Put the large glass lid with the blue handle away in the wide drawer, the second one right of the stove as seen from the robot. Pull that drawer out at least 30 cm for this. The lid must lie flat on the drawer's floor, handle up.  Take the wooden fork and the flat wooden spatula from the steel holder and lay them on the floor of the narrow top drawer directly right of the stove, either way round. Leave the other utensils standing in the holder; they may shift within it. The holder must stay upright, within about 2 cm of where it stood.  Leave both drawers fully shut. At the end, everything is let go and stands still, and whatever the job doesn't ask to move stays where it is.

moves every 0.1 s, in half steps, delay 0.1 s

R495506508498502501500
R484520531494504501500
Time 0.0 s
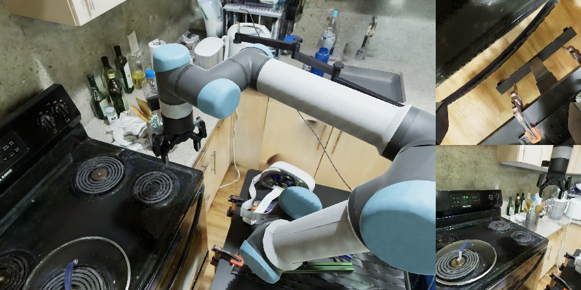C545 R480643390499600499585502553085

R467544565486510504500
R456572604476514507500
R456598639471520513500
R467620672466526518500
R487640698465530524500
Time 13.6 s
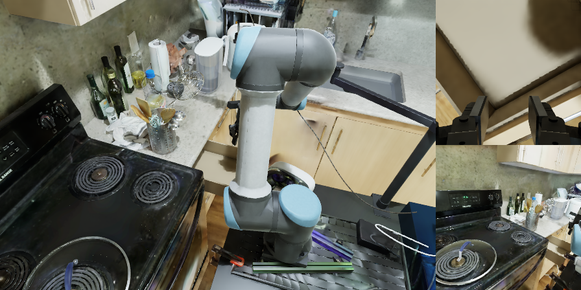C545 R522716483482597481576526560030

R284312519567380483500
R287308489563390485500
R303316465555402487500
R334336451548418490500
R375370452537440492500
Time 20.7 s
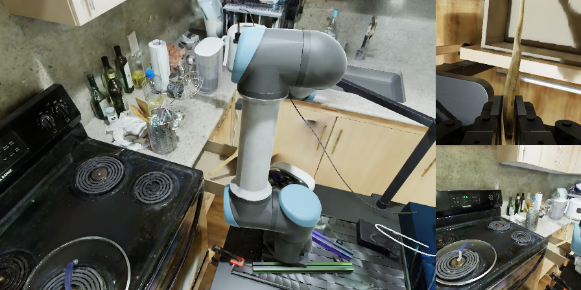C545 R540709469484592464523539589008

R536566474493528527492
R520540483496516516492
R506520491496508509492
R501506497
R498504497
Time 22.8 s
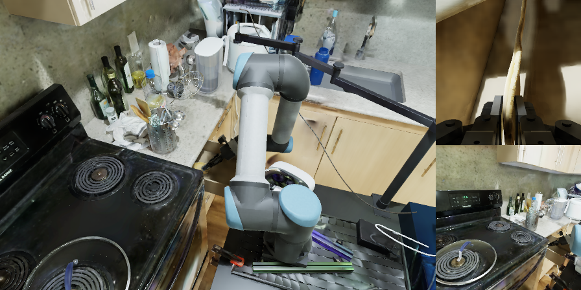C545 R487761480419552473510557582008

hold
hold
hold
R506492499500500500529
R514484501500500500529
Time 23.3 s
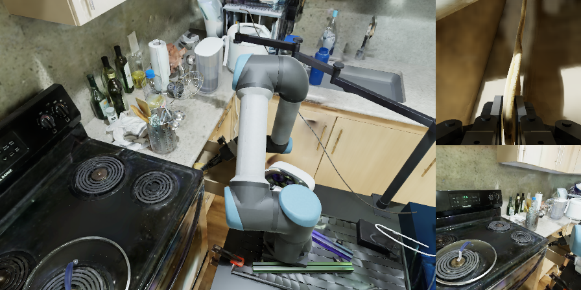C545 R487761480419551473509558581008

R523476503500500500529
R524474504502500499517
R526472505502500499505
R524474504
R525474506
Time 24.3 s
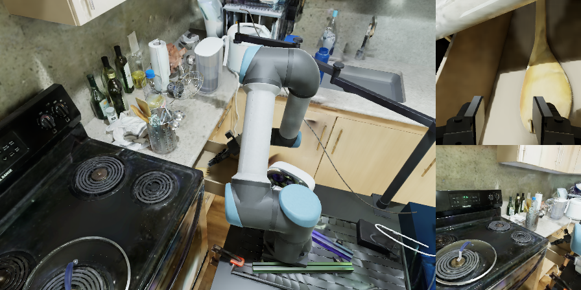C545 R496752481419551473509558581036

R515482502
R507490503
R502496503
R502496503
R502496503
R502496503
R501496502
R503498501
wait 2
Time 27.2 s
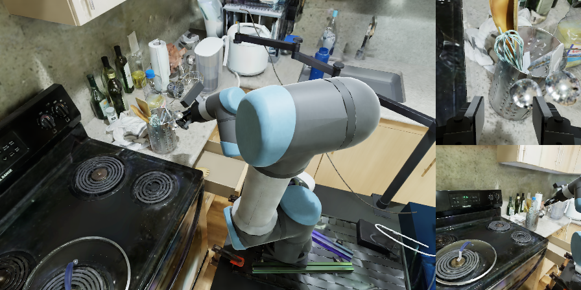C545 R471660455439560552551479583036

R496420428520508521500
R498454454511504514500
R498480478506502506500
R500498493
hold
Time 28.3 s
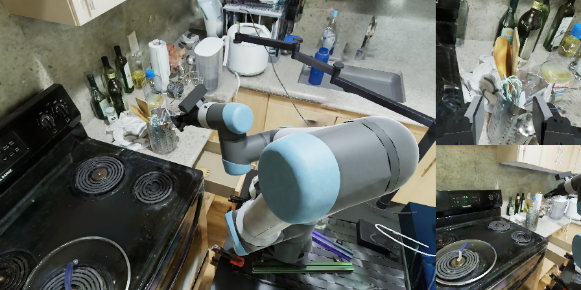C545 R471646443436545563559475577036

R496500505
R484496524
R466494551498498501500
R446496580
R426506599
R410520611498498501500
R397538616
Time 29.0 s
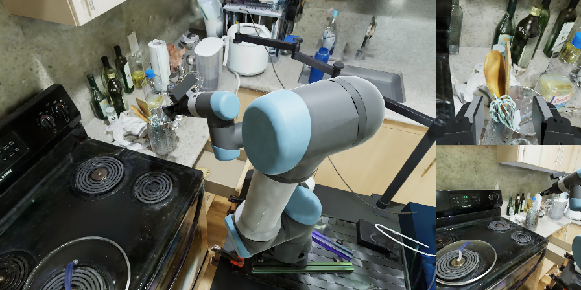C545 R460646457435545562558476578036

R392556615498496501500
R390574604
R397582588499496503500
R409582569
R430570550
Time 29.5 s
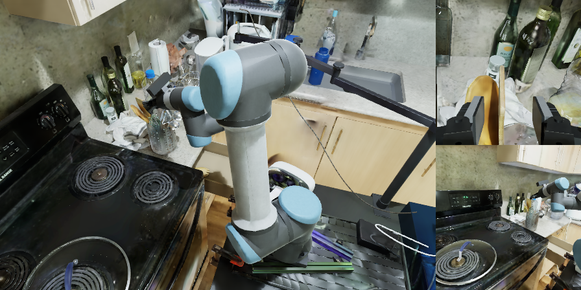C545 R437661480433545560556478580036

R455548530
R481522514
R494506506
hold
hold
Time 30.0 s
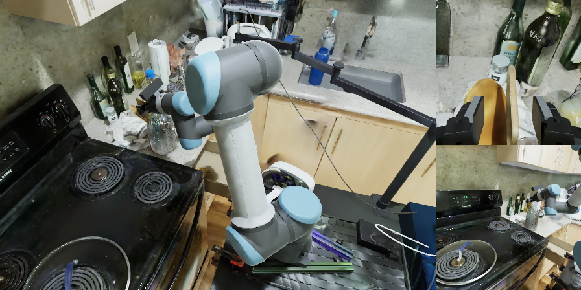C545 R430668485433545559556478580036

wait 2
R498498501500500500464
R500498500498500501464
R500498500498500501466
R500498500500500500481
R500496500500500500494
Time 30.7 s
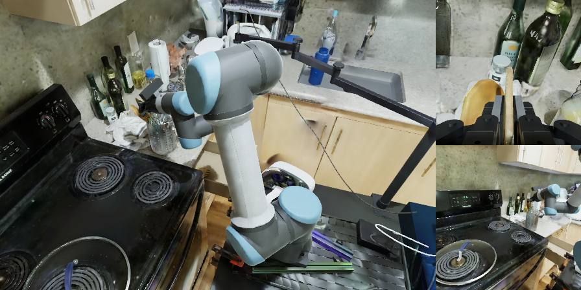C545 R429668486433545559556479580006

R500498500500500500494
R500498500500500500494
R495482499
R479438492502506499494
R460372477503512501494
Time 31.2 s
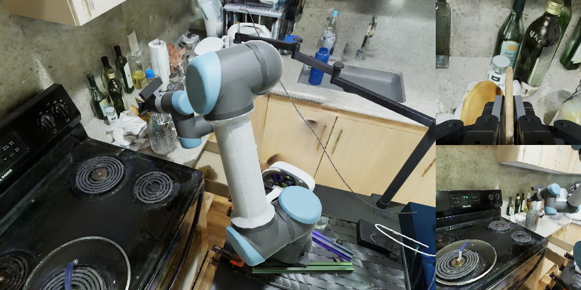C545 R429667485433545559556478580006

R450310456504516502494
R455268429503518505494
R470252408504520507494
R489262397505520509494
R506300405504516507494
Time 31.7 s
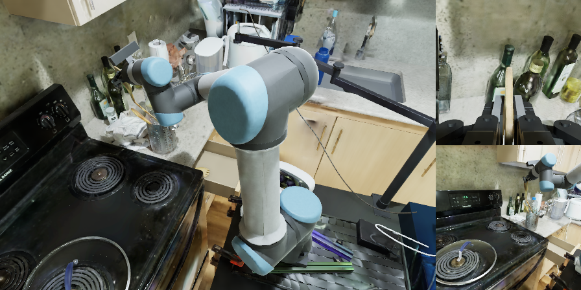C545 R420623473441542569567478571006

R511366430503510505494
R509438464
R503484489
hold
hold
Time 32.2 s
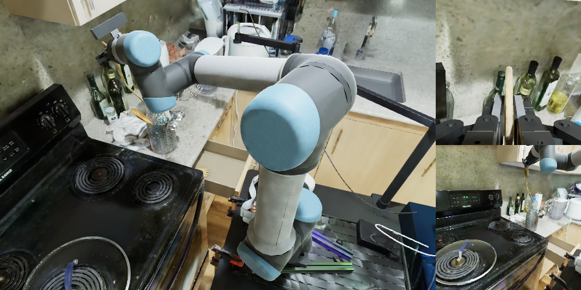C545 R422601462444539573572479566006

hold
R510504505496504500494
R542522523488516500494
R589548546477536500494
R638574561465554500494
R678590565461570501494
R705598556461580501494
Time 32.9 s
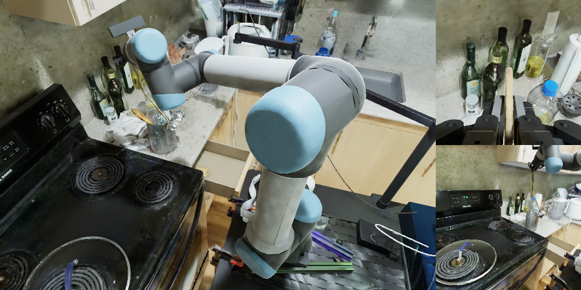C545 R439610470462551577586488550006

R721598541465586500494
R723592521469586500494
R710580503476582498494
R683566489482572497494
R644548483488556496494
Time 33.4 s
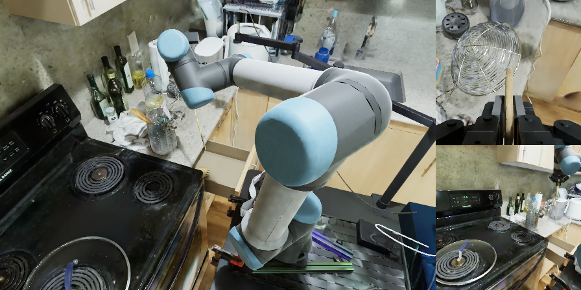C545 R486630476511570571599494491006

R591530484493534497494
R541514491498514497494
R512506497
R503504501
R503504501
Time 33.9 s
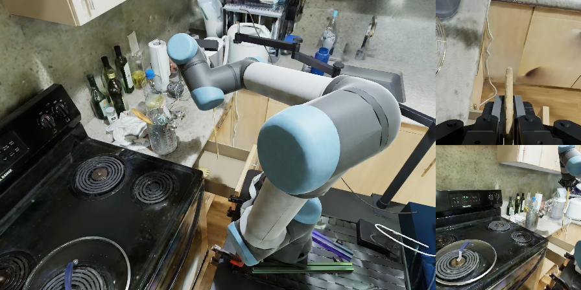C545 R501634474526572564595491471006

hold
hold
R507520512498508504494
R529572541497524514494
R566642574496546528494
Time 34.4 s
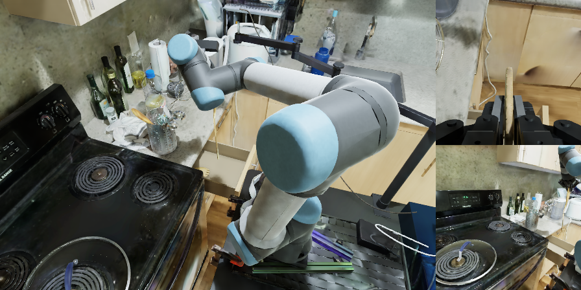C545 R502637475527573563595492469006

R607706592498566539494
R639740586498582546494
R656746560500588547494
R654724530501584544494
R629680504502568534494
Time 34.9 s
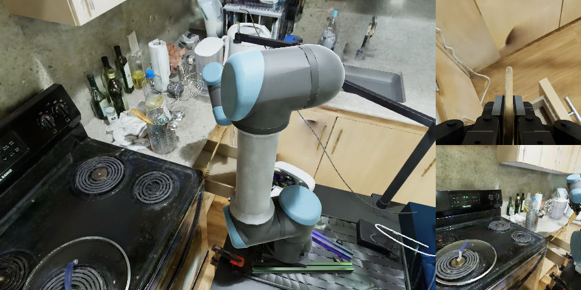C545 R528683491533583546562517424006

R584616496500546523494
R538556493499522510494
R511516498499506503494
hold
hold
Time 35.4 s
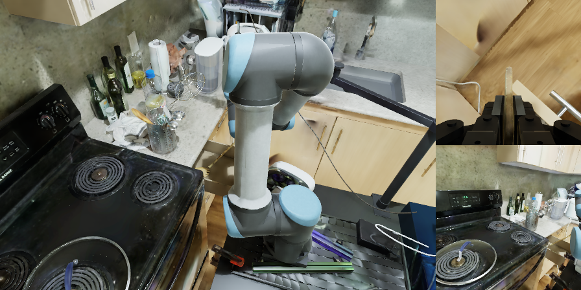C545 R543702491533587537537525411006

R499504498
R499504498
hold
hold
R494518501496504505494
R483560506486514520494
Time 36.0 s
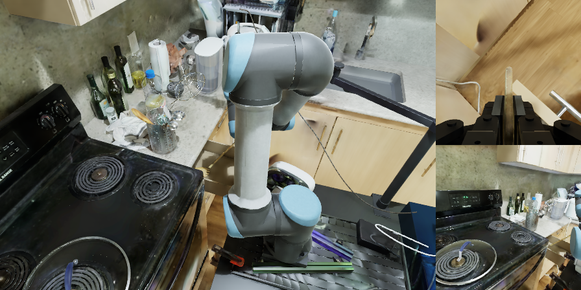C545 R543703491532587537537524410006

R466618506471530541494
R451666500456548559494
R438688486446566568494
R431684474439578570494
R429662468433584564494
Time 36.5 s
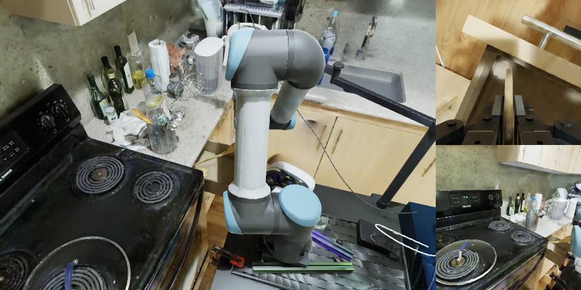C545 R533733490503600503500503400006

R434630468436580553494
R448594476445568540494
R467556485463546525494
R486524497481522511494
R497506502495506503494
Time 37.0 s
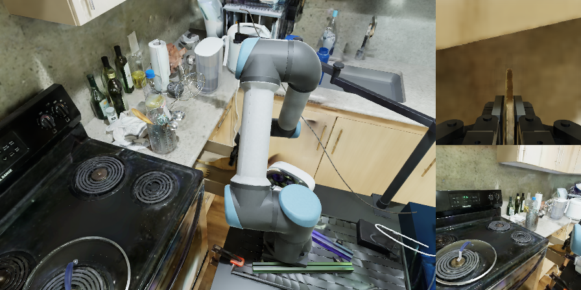C545 R520757483463589472458457420006

R502500503
R502500503
hold
hold
hold
R504488502500500500524
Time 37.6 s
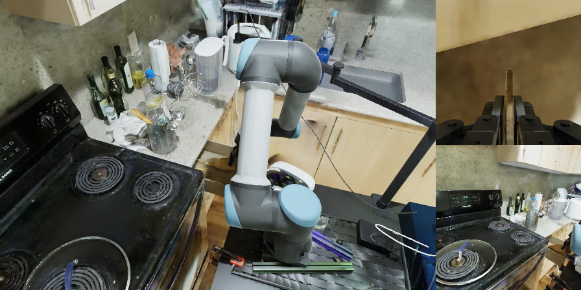C545 R520757484462588472457456421006

R505476504500500500524
R506466506502500499524
R506464506502500499512
R509462506
R509462506
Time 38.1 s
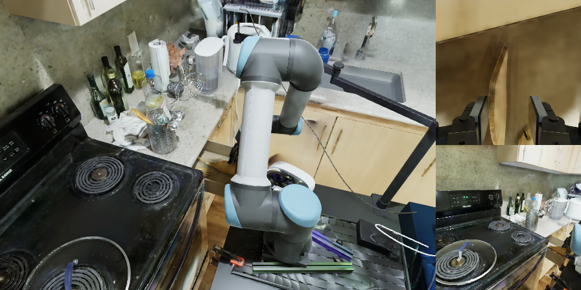C545 R521752484462588472457456421030

R507462508
R507462508
R506472506
R506484506
R502494503
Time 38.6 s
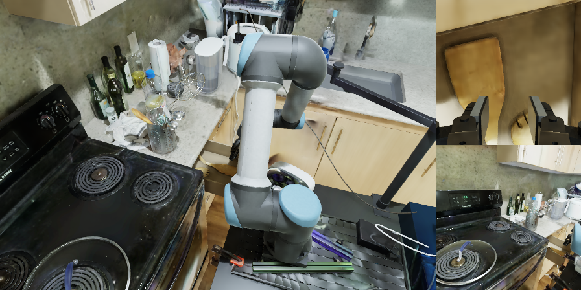C545 R522746485462588471457456421030

R502494503
R502494503
R502494503
R501496502
hold
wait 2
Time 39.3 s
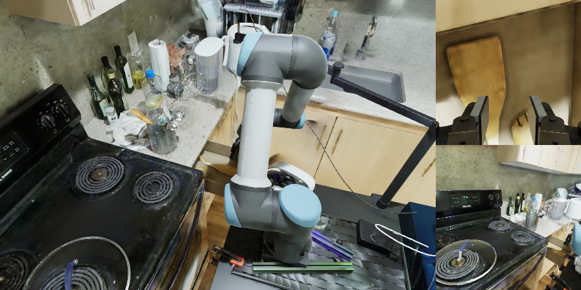C545 R523745485462588472457456421030

hold
R518492506505494497500
R565468514518482491500
R621440522531466481500
R658418521536456474500
R655418513532456471500
R614438506520468479500
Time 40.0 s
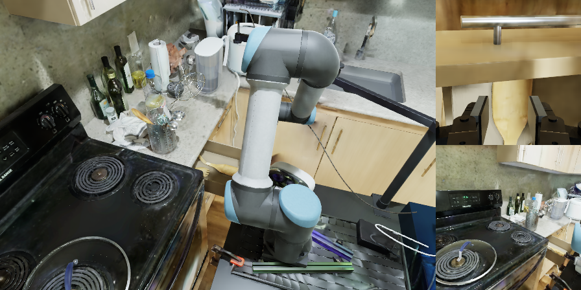C545 R544735489478596482471476407030

R557470501510484489500
R514492501
hold
hold
hold
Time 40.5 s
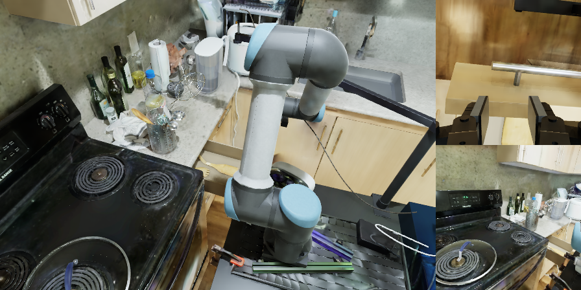C545 R554729489486598487480484403030

R502514503500498504500
R511544514503490510500
R524584528506480517500
R533610531511474522500
R533610527511476522500
R521582515509484515500
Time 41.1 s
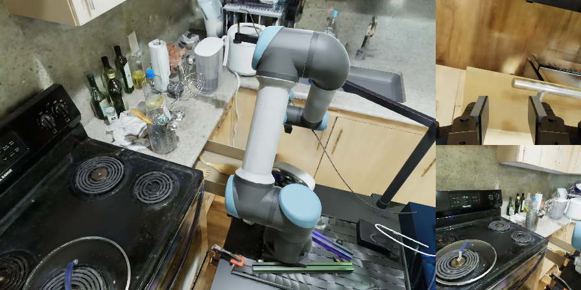C545 R559742494478597489493487401030

R509542506502492508500
R502514499
R500504500
R500506500
R500506500
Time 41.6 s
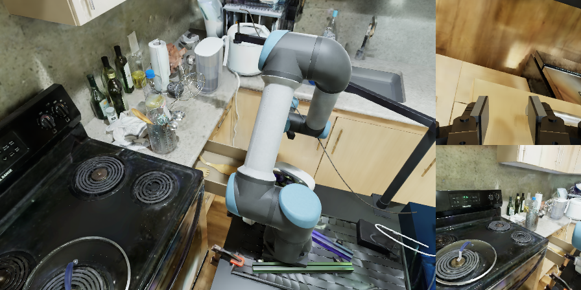C545 R561750495474596491499490401030

R499506498
hold
hold
R488504503500498504470
R477506509501496509470
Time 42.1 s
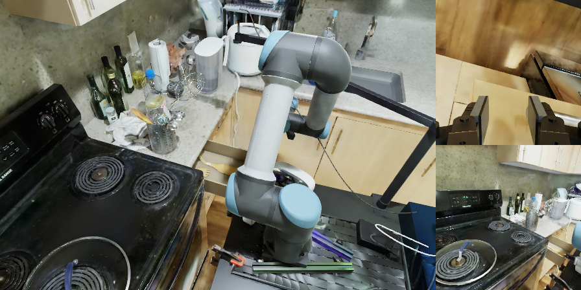C545 R561750495473596490499490401028

R468510513500494512473
R468510513500494512487
R467510511500492512500
R467508511500492512500
R468508513499494510500
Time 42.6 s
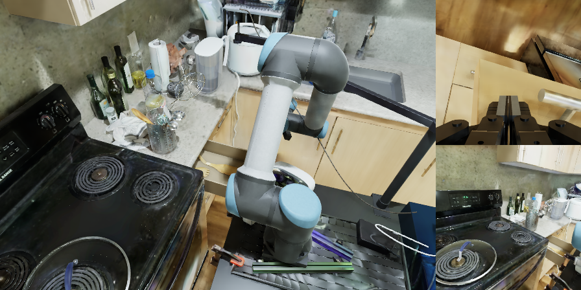C545 R555752498466593489504490401001

R465510512499494510499
R465510512500494512499
R465510512500492512499
R465508512500492512499
R465510512502492511499
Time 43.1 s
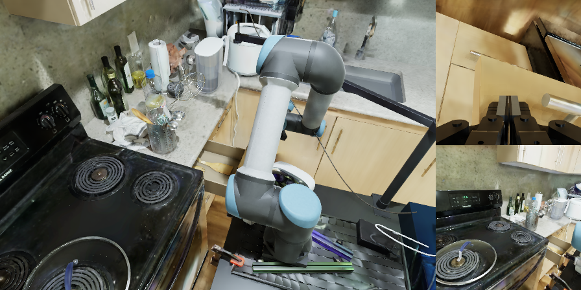C545 R548754501459590487510491401001

R462510511503494512499
R462510511500494512499
R474506507500496507499
R476506507500494507499
R474508507501494509499
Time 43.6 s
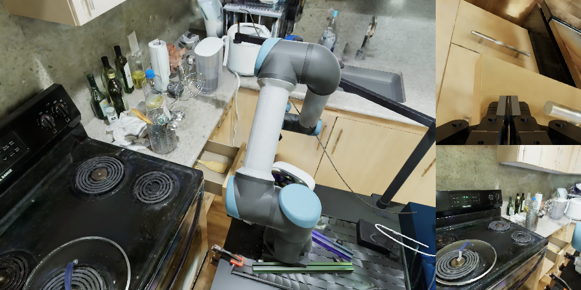C545 R542756503453587486514492401001

R465510512501492513499
R464510510502492511499
R465508512502492511499
R464508510502494511499
R462510511501494513499
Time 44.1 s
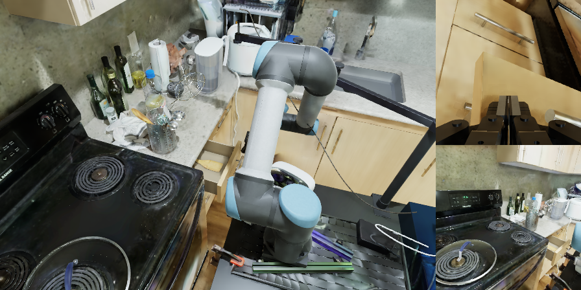C545 R536757506447583485520495402001

R474508507501496509499
R474508507500494507499
R474506507501494509499
R464508510502492511499
R464510510503492512499
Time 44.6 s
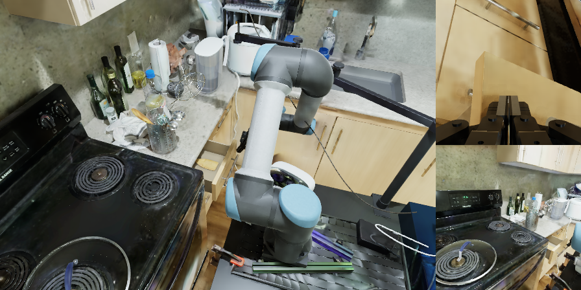C545 R530759508441579483524497403001

R464510510502492511499
R465510512502492511499
R465510512502494511499
R474508507501496509499
R473508505501496509499
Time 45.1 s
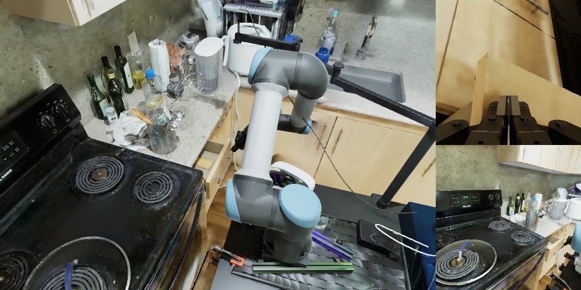C545 R524761511436574482529501404001

R471506506502494508499
R464510510502492511499
R464510510503492512499
R464510510503492512499
R464510510503492512499
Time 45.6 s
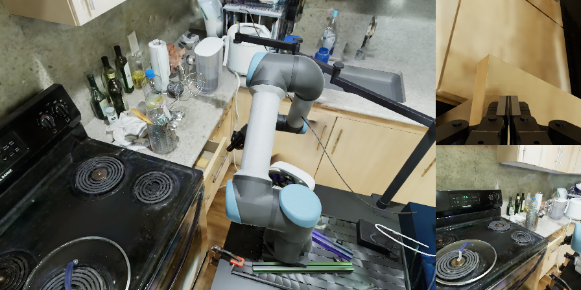C545 R518762513431570480533505406001

R464510510502492511499
R472508508502494508499
R473506505502494508499
R471508506502494508499
R464510510502494511499
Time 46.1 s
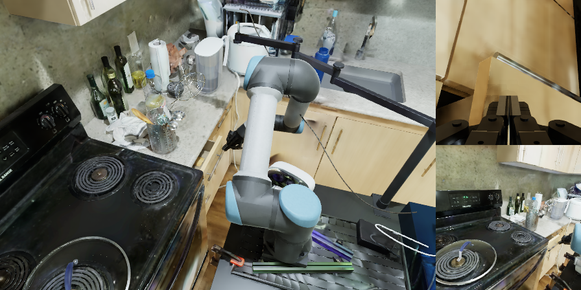C545 R512764515427565478536509407001

R467510508502494511499
R467508508502494511499
R467508508503492510499
R466510509503492510499
R467510508503494510499
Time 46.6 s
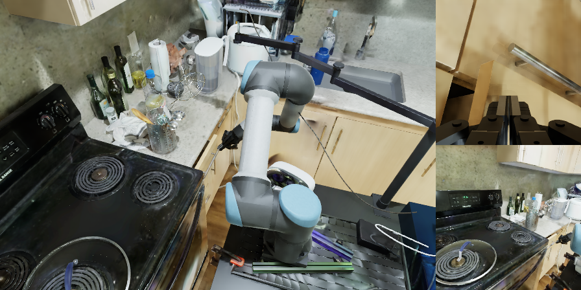C545 R506766518424560476540514409001

R471508506501494509499
R473506505502496508499
R475506506502494508499
R477508505502496508499
R477506505501496506499
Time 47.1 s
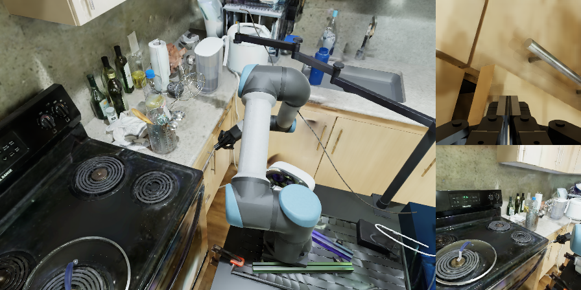C545 R501767520421555474542519411001

R479506504501496506499
R482504501
R485506502
R486504499501498502499
R484504500502496503499
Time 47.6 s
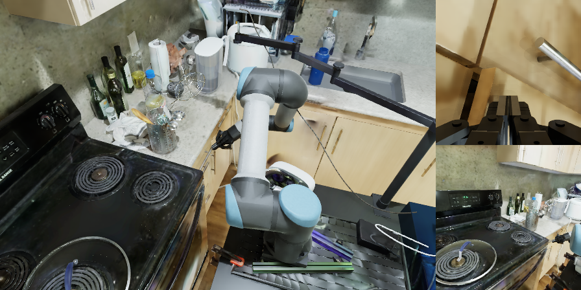C545 R498768521420553473543521412001

R484504500
R487504501500498504499
R487504501
R488502500500498504499
R488502500
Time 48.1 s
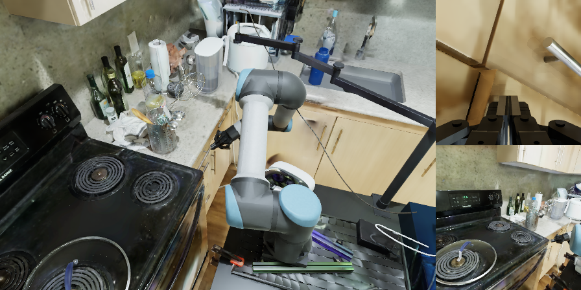C545 R496768522419551473544523413001

R490502499
R490504499
R490504499501498502499
R488504500
R488502500
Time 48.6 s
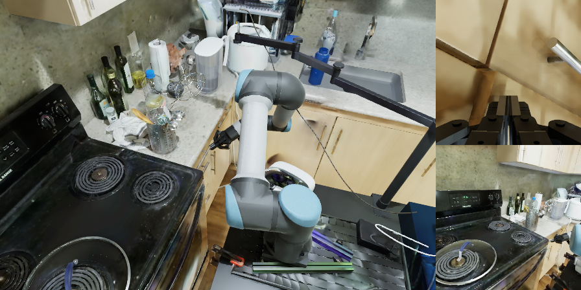C545 R495769522418550472544524414001

R490502499499498503499
R490502499
R488504500
R488504500501498502499
R490504499
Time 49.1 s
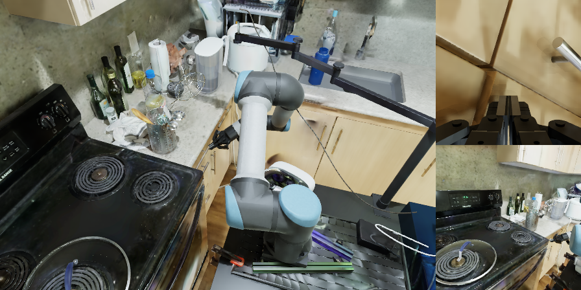C545 R494769523418549472545525414001

R492502498
R495502499
R495502499
R496500498
hold
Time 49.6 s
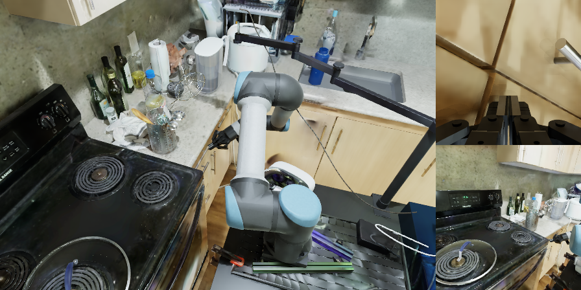C545 R493769523418549471545525414001

hold
hold
hold
R526502501510494497499
R578506497524484490499
R600506495531480486499
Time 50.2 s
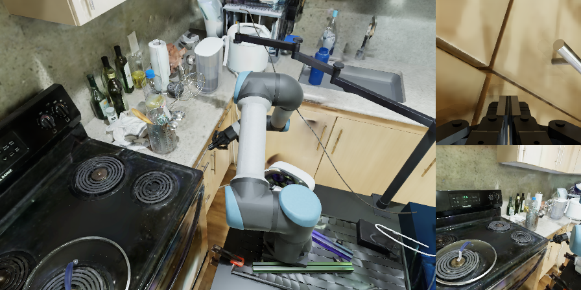C545 R495770522419551471547527416001

R572500499520486490499
R525496503507496496499
R506494506
R504498502
R505496501
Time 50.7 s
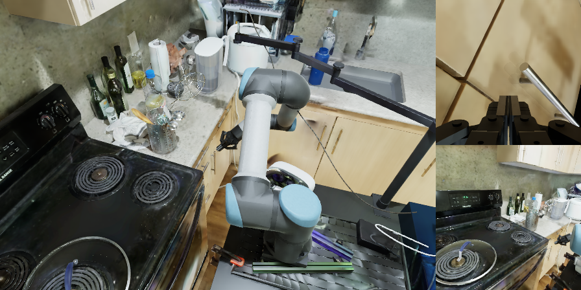C545 R505771522424558471555533423001

R504496502
R504496502
R504498502
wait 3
R503498505503500501499
R505498516505496504499
R510498532510494508499
R515498547516490514499
R521498558522488517499
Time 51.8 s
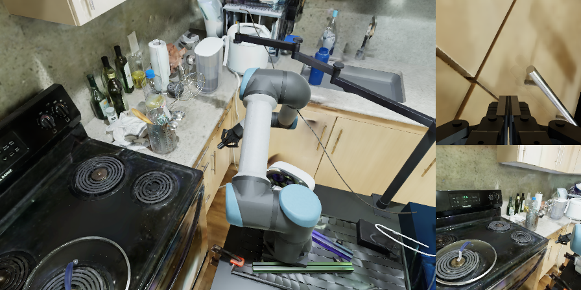C545 R507770526423557471556538426001

R527496568527486521499
R530496573528486523499
R534494575532486525499
R537492576534484526499
R538490575537486527499
